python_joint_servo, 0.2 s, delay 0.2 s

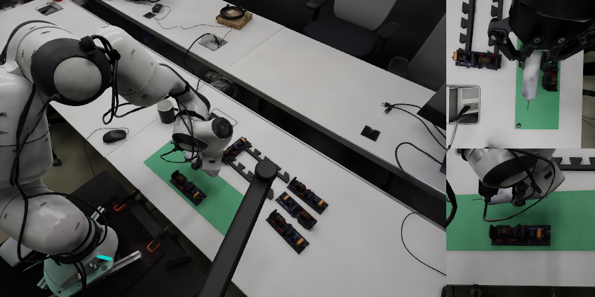R joints 18 29 -22 -133 56 143 35, 470 -3 100, -2 34 -94, -100 -5 0, 42. Camera 145 -435 977, 41 39 -82, 69 -73 0
arm.servo_j([0.310, 0.504, -0.381, -2.326, 0.986, 2.499, 0.604])
arm.gripper.move(0.042)

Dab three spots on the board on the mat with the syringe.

arm.servo_j([0.826, 0.192, -0.764, -2.644, 0.286, 2.740, 1.357])
arm.gripper.move(0.002)
